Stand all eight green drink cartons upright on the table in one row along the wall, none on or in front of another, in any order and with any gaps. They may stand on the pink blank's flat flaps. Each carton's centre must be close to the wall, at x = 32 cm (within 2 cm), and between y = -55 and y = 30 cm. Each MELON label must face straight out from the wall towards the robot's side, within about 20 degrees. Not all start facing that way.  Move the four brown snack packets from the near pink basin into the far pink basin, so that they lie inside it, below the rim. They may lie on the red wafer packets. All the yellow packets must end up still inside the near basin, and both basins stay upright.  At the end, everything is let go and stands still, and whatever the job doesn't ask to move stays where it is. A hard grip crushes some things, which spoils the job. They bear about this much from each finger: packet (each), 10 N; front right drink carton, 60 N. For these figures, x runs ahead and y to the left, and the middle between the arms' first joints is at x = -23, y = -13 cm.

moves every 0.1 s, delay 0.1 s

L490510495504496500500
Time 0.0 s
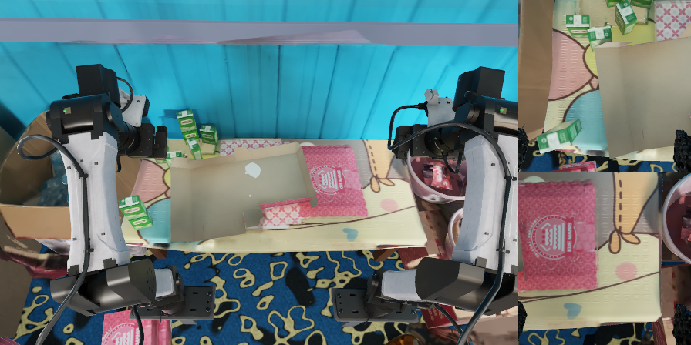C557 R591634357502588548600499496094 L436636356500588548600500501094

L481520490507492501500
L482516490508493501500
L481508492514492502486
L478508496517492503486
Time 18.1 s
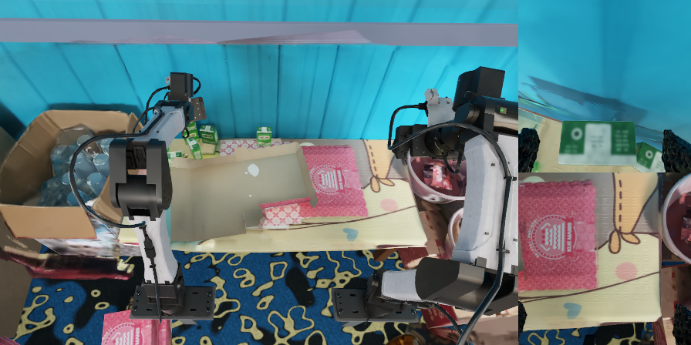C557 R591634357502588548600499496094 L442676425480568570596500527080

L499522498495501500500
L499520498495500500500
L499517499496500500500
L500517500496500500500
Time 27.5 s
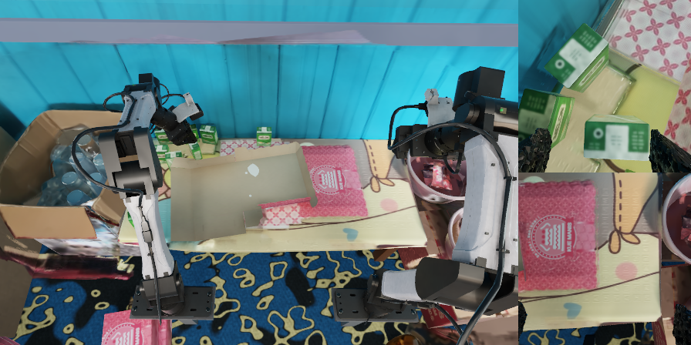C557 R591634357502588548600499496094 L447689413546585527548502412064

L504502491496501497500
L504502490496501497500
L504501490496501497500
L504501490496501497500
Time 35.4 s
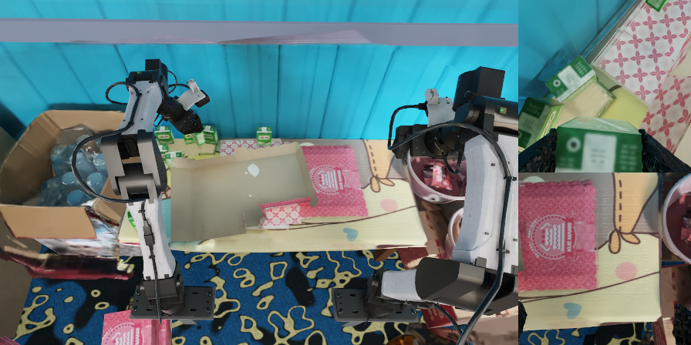C557 R591634357502588548600499496094 L455678411542586528564494423050

L532462517512470499500
L530462521513468499500
L529465521513468498500
L528466521513467498500
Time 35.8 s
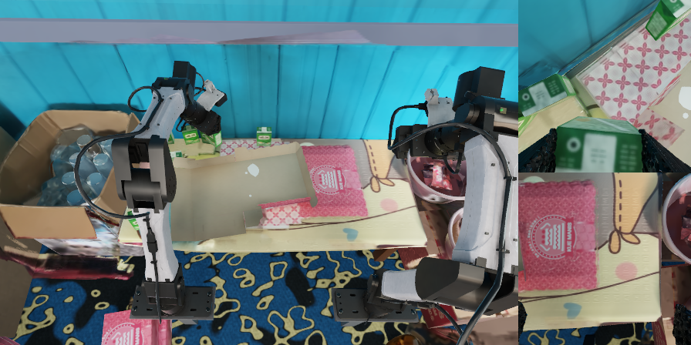C557 R591634357502588548600499496094 L468677411532588536580495441050

L528465520514467498500
L527463520514467498500
L527461520515467498500
L525463520514466498500
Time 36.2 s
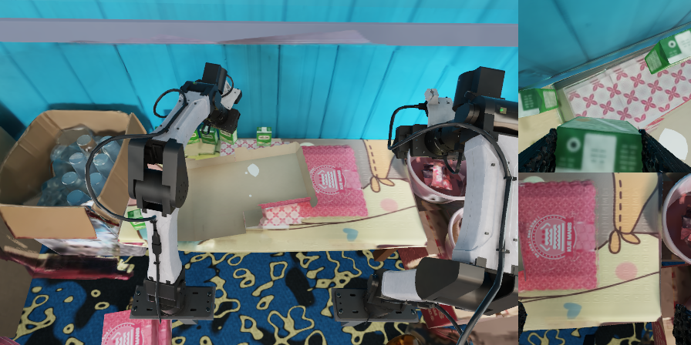C557 R591634357502588548600499496094 L479678412519588544593499463050

L524465524515466497500
L520481526514470497500
L515503523510474498500
L504519522508480499500
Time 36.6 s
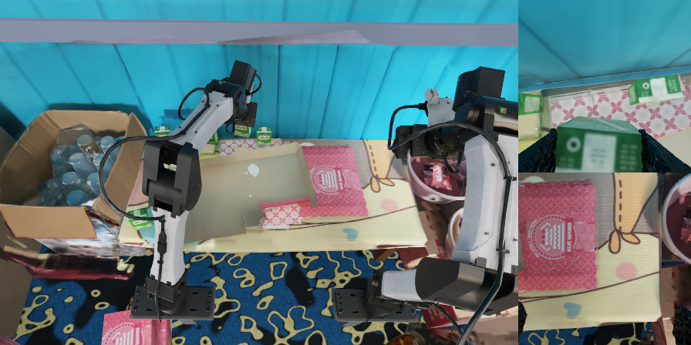C557 R591634357502588548600499496094 L489675414506585553599500488050

L498522524509486499500
L495516524511490498500
L497514523511493498500
L499510524511495498500
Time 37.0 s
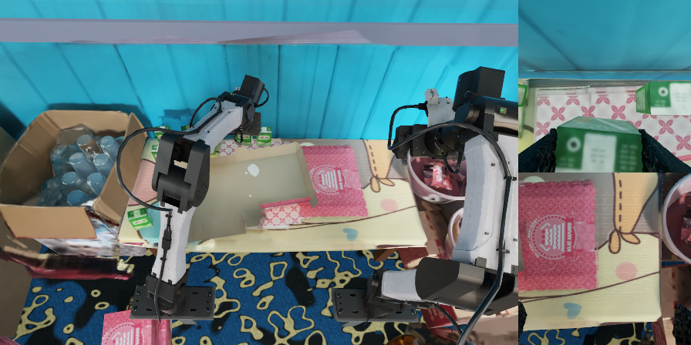C557 R591634357502588548600499496094 L490687416499586551600502498049

L500507524511496498500
L499504522510496498500
L498500521510496499500
L497497519510496499500
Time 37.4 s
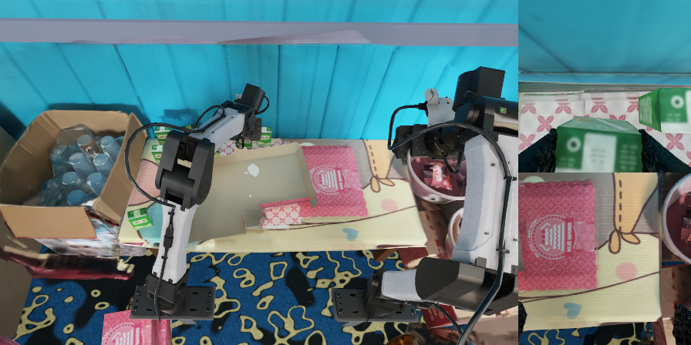C557 R591634357502588548600499496094 L491694418500585553600501499049

L496496517509496499500
L496497516509496499500
L496498515508496499500
L495500514507496500500
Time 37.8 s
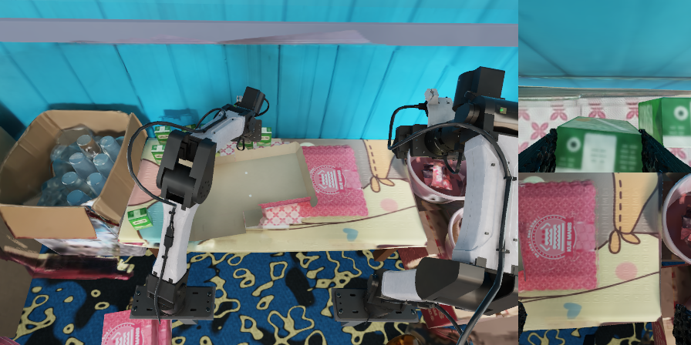C557 R591634357502588548600499496094 L491696419500584554600500499049

L495501513507497500500
L494500512506497500500
L494500511505497500500
L494500510504497500500
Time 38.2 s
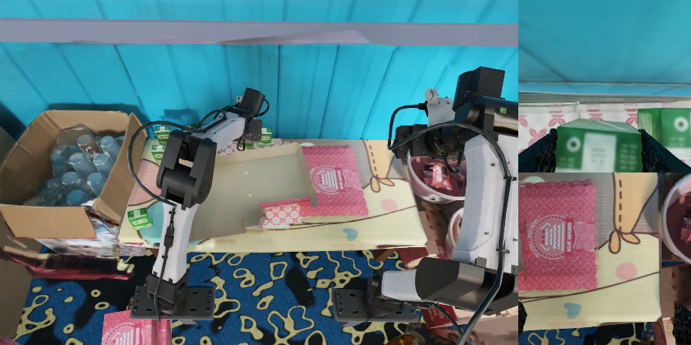C557 R591634357502588548600499496094 L491697420500583556600500499049

L494500510504497500500
L494500510504497500500
L495500508504497500500
L495500506503497501500
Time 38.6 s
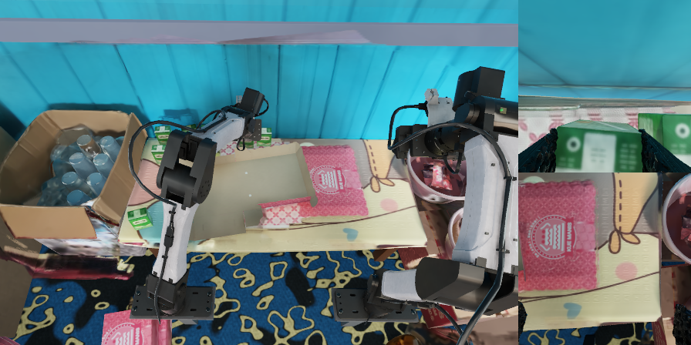C557 R591634357502588548600499496094 L491697421500582558600500500049

L496500504
L496500502
L497500500
L498500500
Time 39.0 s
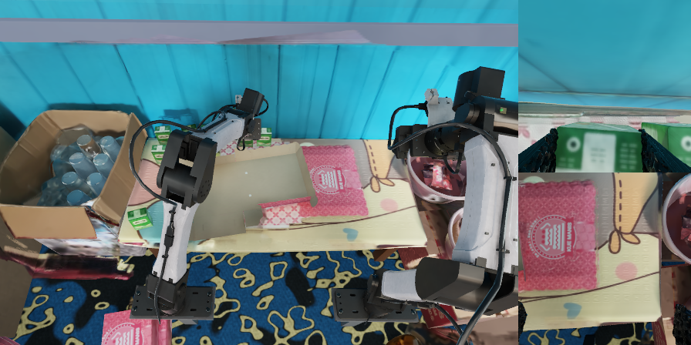C557 R591634357502588548600499496094 L490697422499580560600500502049

hold
hold
hold
L499500499499500500516
L499500499499500500516
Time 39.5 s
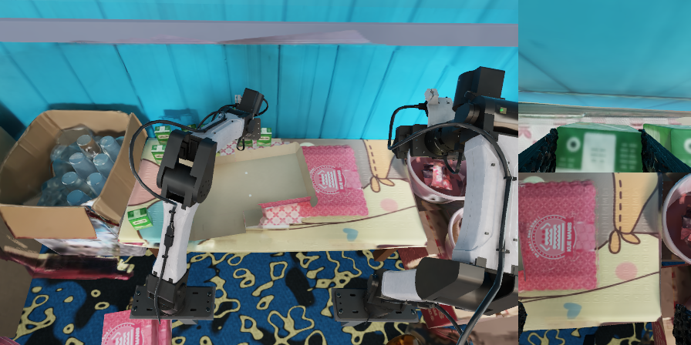C557 R591634357502588548600499496094 L490697422498580560600500502051

L500500499499501500510
L502498498
L504497498
L504497498
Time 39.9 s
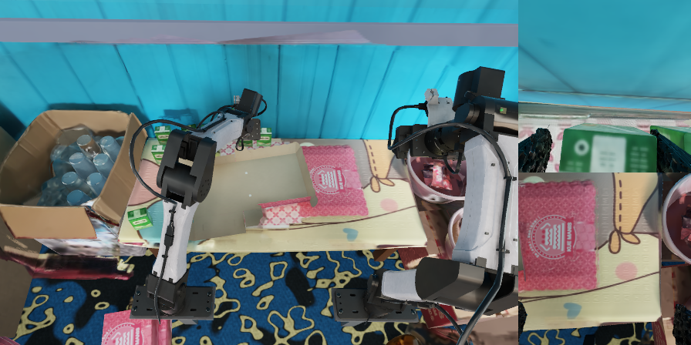C557 R591634357502588548600499496094 L489698423497580559600501503064

L506484494
L507471490
L499454488502502499500
L490437488504502498500
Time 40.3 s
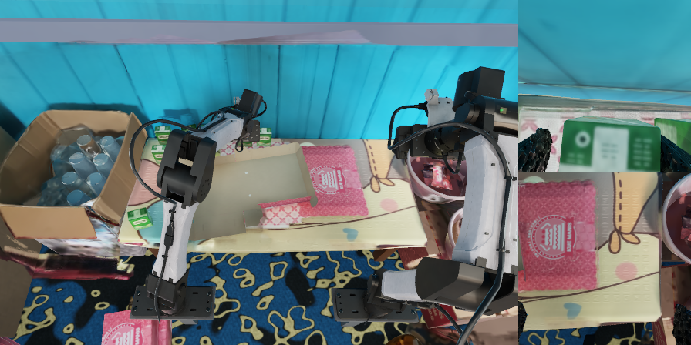C557 R591634357502588548600499496094 L488698421496582556600502503064

L477436490508504497510
L468445492510506497509
L460464494509507497505
L460477499509508498495
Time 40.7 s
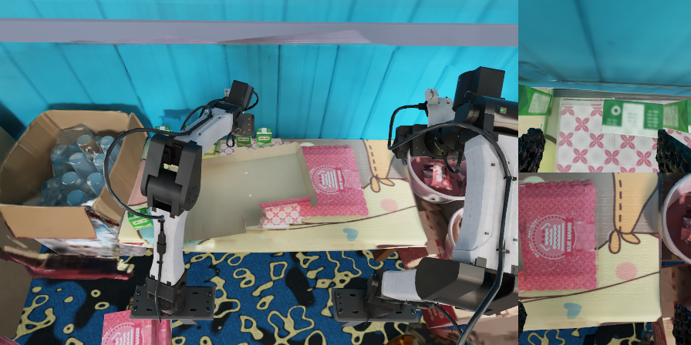C557 R591634357502588548600499496094 L480686416496581559600502503073

L466480501510511497495
L471475502513512496500
L475474505515512496500
L481475507515512496500
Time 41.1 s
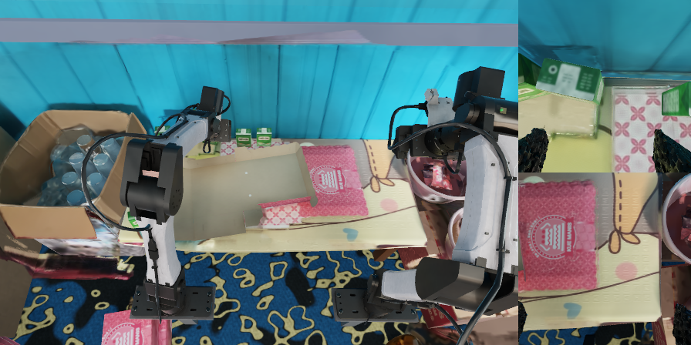C557 R591634357502588548600499496094 L464688413497581559600503501069

L487478508515512496500
L493479508513511496500
L501481508512509497500
L507481509512508497500
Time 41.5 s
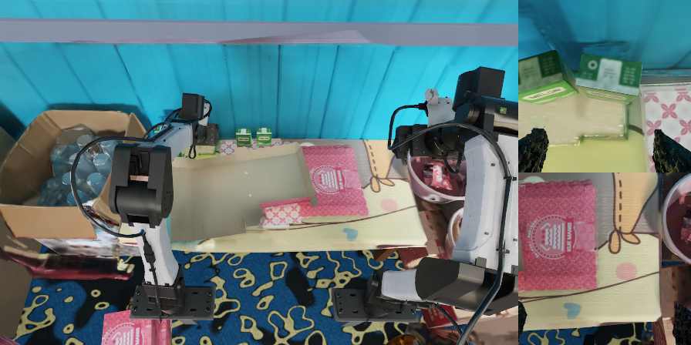C557 R591634357502588548600499496094 L456690412501578562600502497069

L510482508511507497500
L509484507510506497500
L508485507509506497500
L508487506509505497500
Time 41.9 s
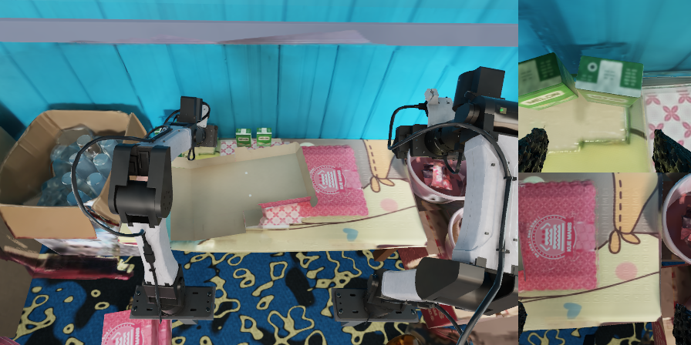C557 R591634357502588548600499496094 L456692413503577564600501494069

L507490506508505498500
L507490506507505498500
L507487507507505498500
L507487506507505498500
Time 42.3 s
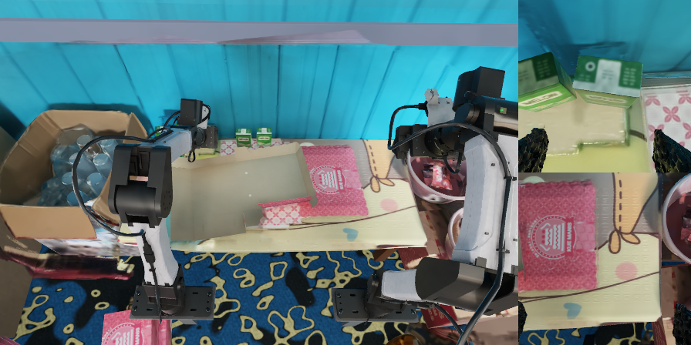C557 R591634357502588548600499496094 L456692413503575566600501494069

L507488505506504498500
L507488505506504498500
L506489504505504498500
L504489503504503498500
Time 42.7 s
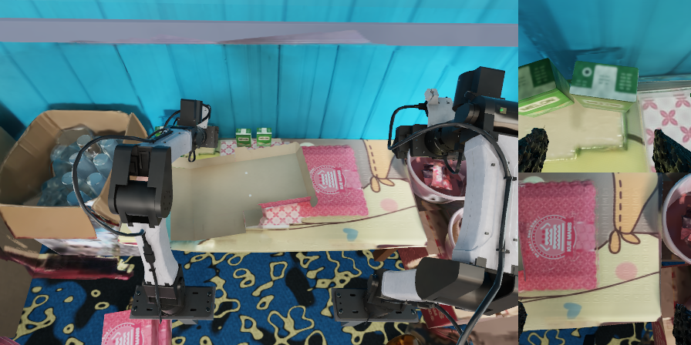C557 R591634357502588548600499496094 L457692414505574567600501492069

L503490502503502499500
L501491501
L499492500
L499495500
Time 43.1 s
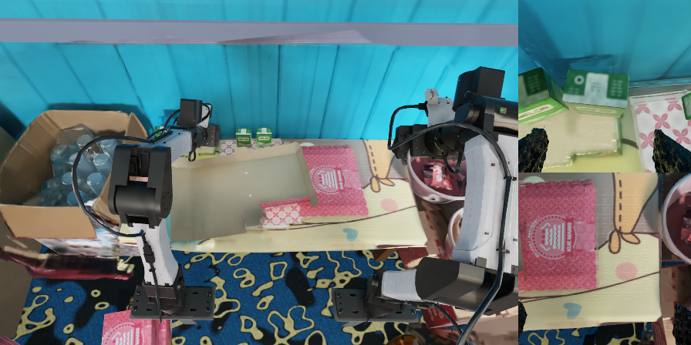C557 R591634357502588548600499496094 L458691414507572569599500490069

L499498500
hold
L499502499
L499502499
L499502499
L499502500
L499501500
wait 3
L500506504
L500510508498500500500
L501514512497500500500
L502519516496500501500
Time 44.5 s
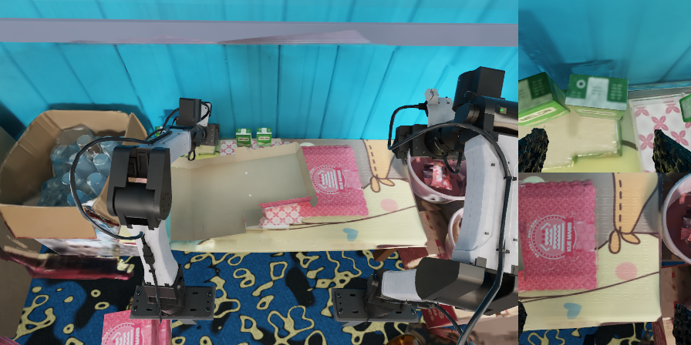C557 R591634357502588548600499496094 L458689415507571570599500490069

L502518513496500501500
L502519510495500501500
L502517509495500501500
L502517511495500501500
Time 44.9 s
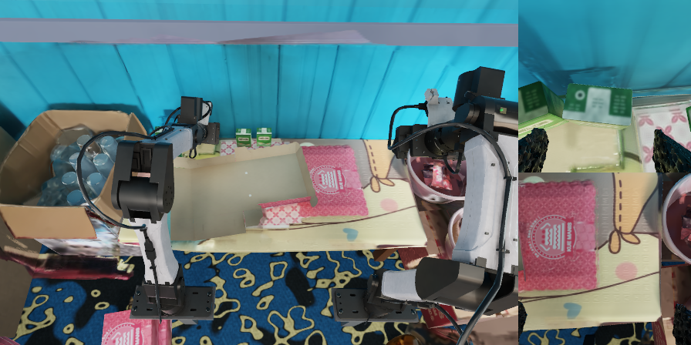C557 R591634357502588548600499496094 L458692418507572569599500490069

L502517507495500501500
L502519505495501501500
L502519505495501501500
L502519507495501501500
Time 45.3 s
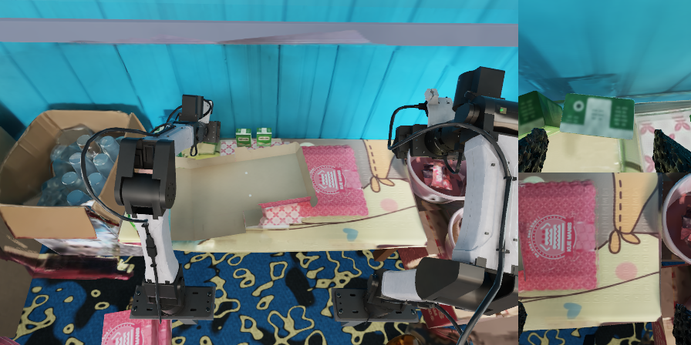C557 R591634357502588548600499496094 L458693420507573568599500490069

L503519508495501501500
L502517506495501501500
L502516503495501501500
L502515501495501501500
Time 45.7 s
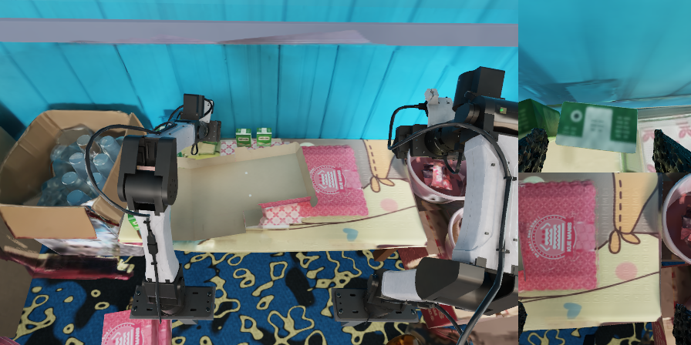C557 R591634357502588548600499496094 L458695422507574567599500490069

L502514501496501501500
L502514501496501501500
L502514502496501501500
L502512501496501500500
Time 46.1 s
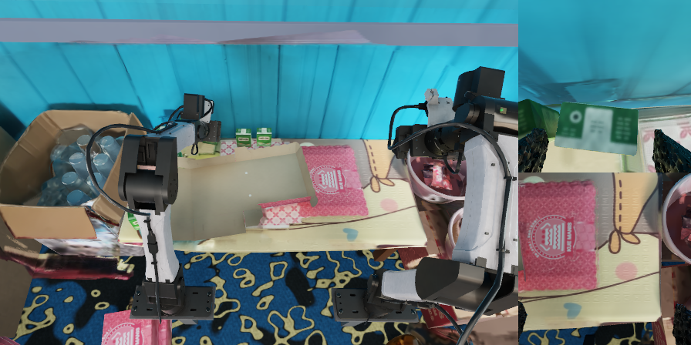C557 R591634357502588548600499496094 L458696423507574567599500490069

L501508499
L501504498
hold
hold
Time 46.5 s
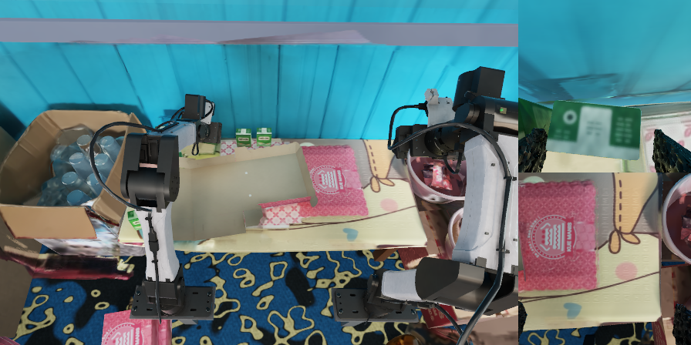C557 R591634357502588548600499496094 L458698422507576564599500489068

hold
hold
L500500500500500500474
L500500501501500500474
L501499501501500500487
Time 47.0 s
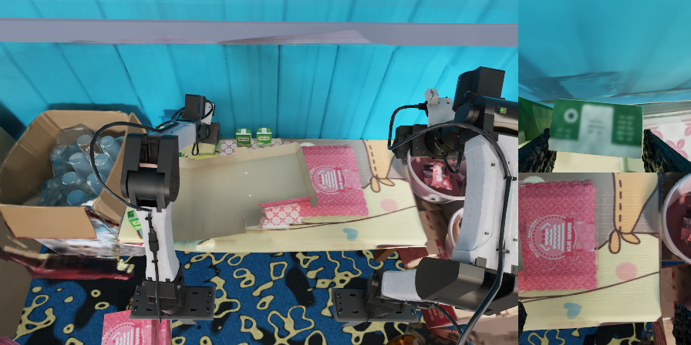C557 R591634357502588548600499496094 L458699422507577564599500489052

L501499501501500500494
L501499501501500500495
L501499501501500500495
L501487499501500500505
L500474497
L510460494501498500500
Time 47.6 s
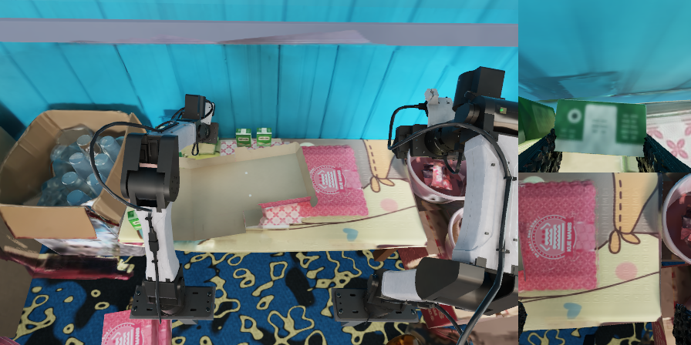C557 R591634357502588548600499496094 L458699422507577564599500489049

L520446492501496500500
L531450493503491500500
L539457496506487500500
L534468497506485499500
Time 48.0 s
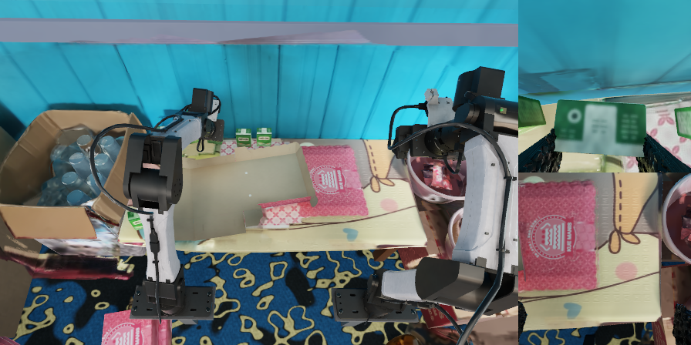C557 R591634357502588548600499496094 L466694420507580560599500489049

L515484499505486499500
L499492503506488500500
L491498506506490500500
L491502506506492500500
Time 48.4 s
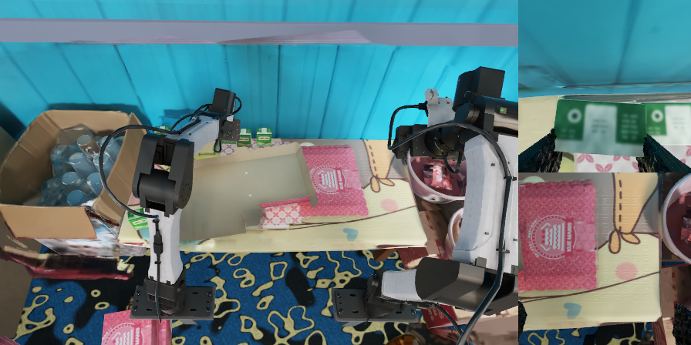C557 R591634357502588548600499496094 L475693419503579561600500495049

L493505505505493500500
L494506505504494500500
L494506505504494500500
L494506504504495500500
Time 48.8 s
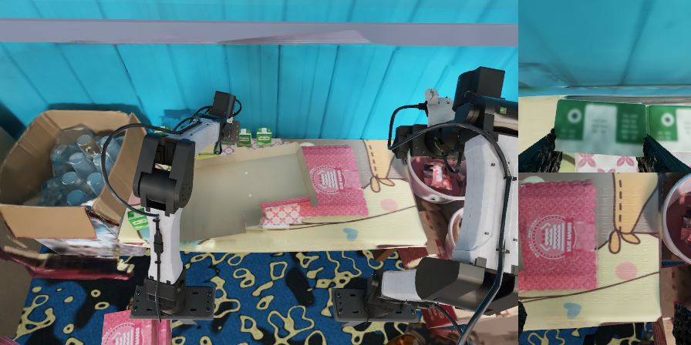C557 R591634357502588548600499496094 L475695419502579562600500497049

L494506504504495500500
L494506504504495500500
L494504505504495500500
L494501504504495500500
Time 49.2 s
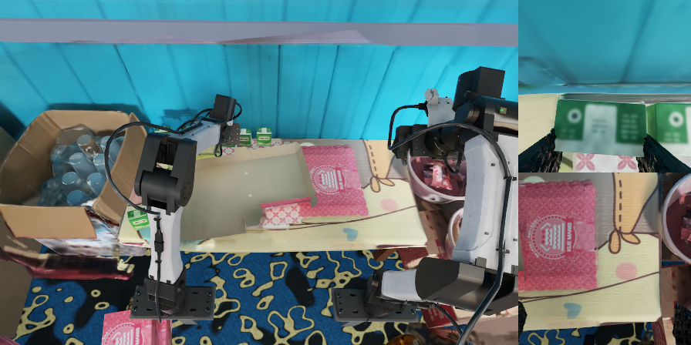C557 R591634357502588548600499496094 L475698419502578562600500497049

L494501503504495500500
L494501502503495500500
L494500502503495500500
L494500502503495500500
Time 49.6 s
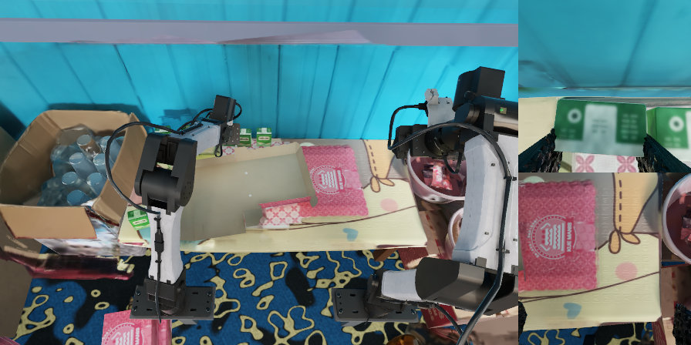C557 R591634357502588548600499496094 L475698420502577563600500497049

L494500501502496501500
L495500500501497501500
L496500499
L497500499
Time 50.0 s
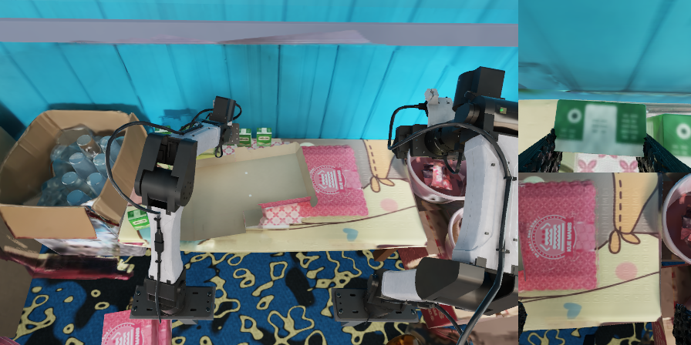C557 R591634357502588548600499496094 L474698420500576565600499500049

L498500498
L498500498
L499500498
L499500498
L499500498
L499500498
L499500498
L499500498
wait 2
L499500498499500500517
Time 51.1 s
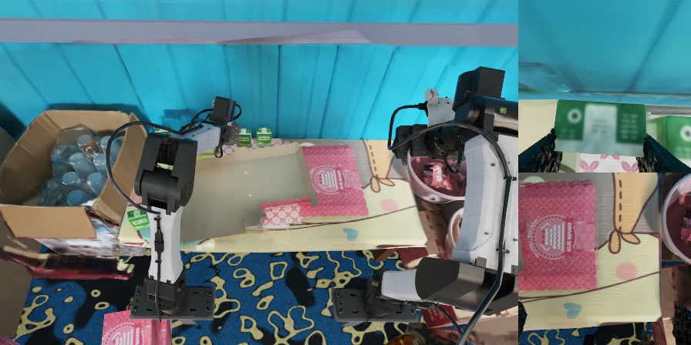C557 R591634357502588548600499496094 L473698420499576565600500501049

L499500498499500500517
L500500499499500500510
L503497501
L503496502
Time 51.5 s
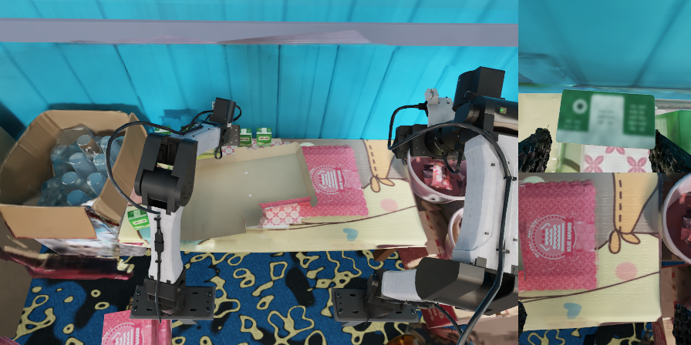C557 R591634357502588548600499496094 L472699419497577564600501502064

L504495503
L503483501
L503471498
L500453496
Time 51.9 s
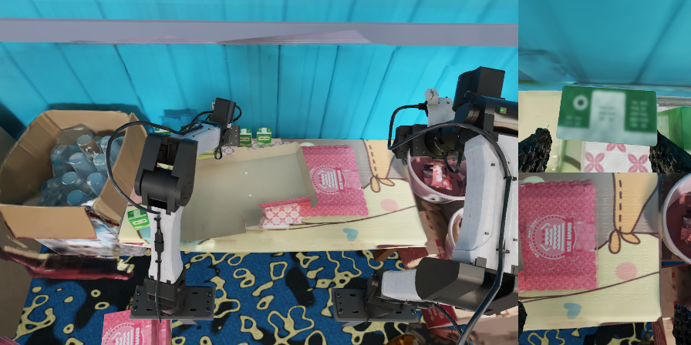C557 R591634357502588548600499496094 L472700418497578562600502502064

L498435498504500498500
L485439504506496498500
L471455507506492498500
L467477506503491499500
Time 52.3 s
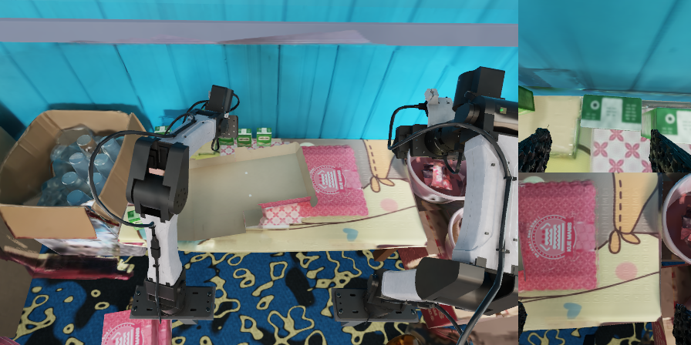C557 R591634357502588548600499496094 L470685418497576565600501504064

L461494508502490500516
L461497511503489500516
L461498513505489499508
L461501515505488499500
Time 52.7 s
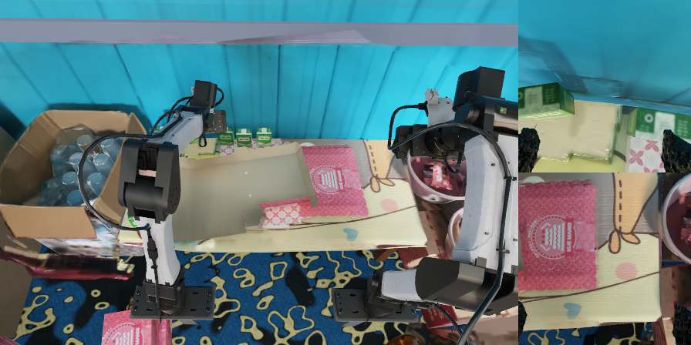C557 R591634357502588548600499496094 L458683418490576565599502513080

L465503516506489499500
L471506515506490499500
L476509515505492499500
L482512512503493499500
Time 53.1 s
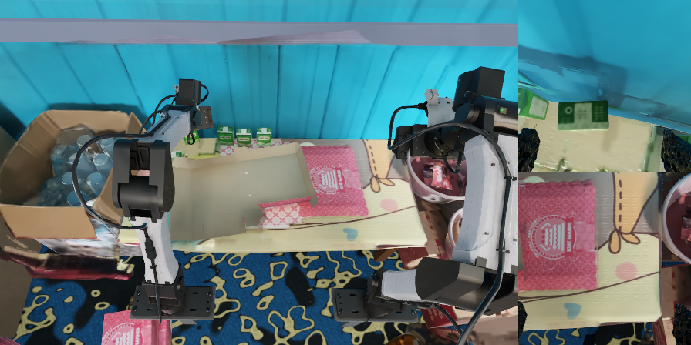C557 R591634357502588548600499496094 L447681421483573566597501523080

L489519510502495500500
L494521509501496500500
L497522509
L497522508
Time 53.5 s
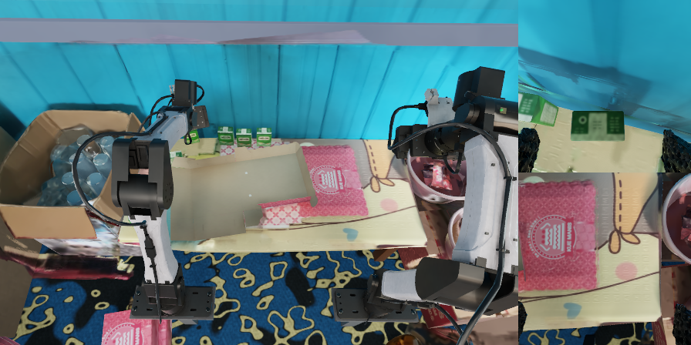C557 R591634357502588548600499496094 L444683422481572567596501526080

L497522508
L496521507
L496521507
L496519506
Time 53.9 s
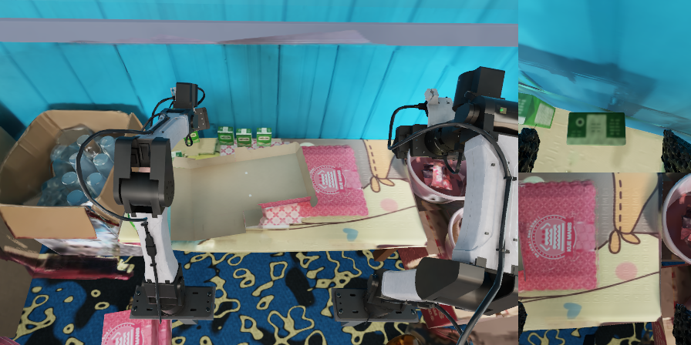C557 R591634357502588548600499496094 L443686423481572567596501526080

L496516506
L497514506
L497513506
L497513505
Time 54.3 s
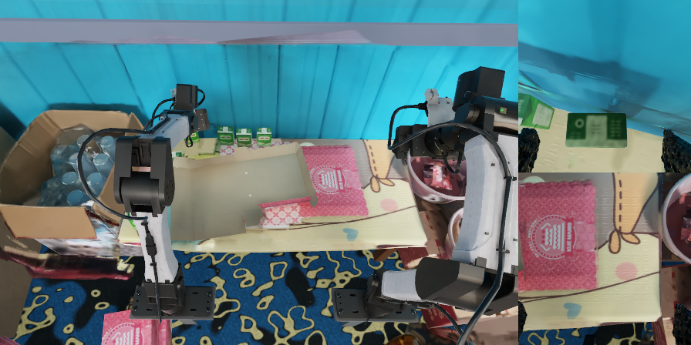C557 R591634357502588548600499496094 L443687423481572567596501527080

L497512504
L498507502
L499501502
L500498501
